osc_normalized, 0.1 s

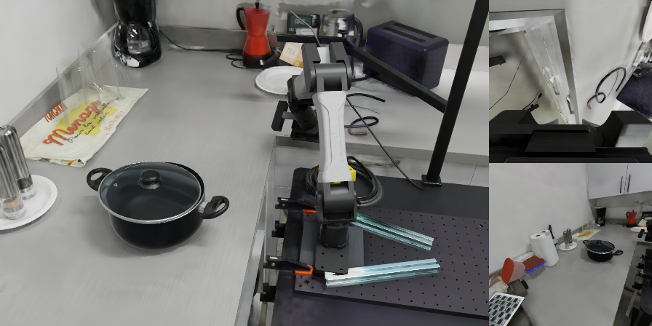R 22 -481 54, -29 -52 -81, -15 -81 57, 50. Camera 57 845 884, 14 -80 -58, -99 -17 0

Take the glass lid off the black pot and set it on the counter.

[0.003, 0.002, -0.001, 0.003, -0.005, 0.002, -0.36]
